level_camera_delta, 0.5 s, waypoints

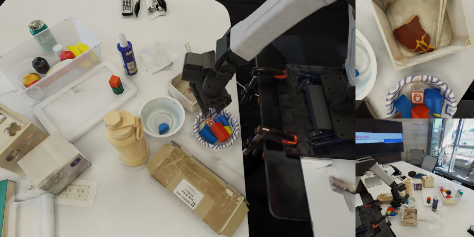R 108 628 336, -9 99 14, 92 2 40, 41. Camera 723, 0 89 45, 100 0 0

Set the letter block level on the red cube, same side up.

R502550515510496496501
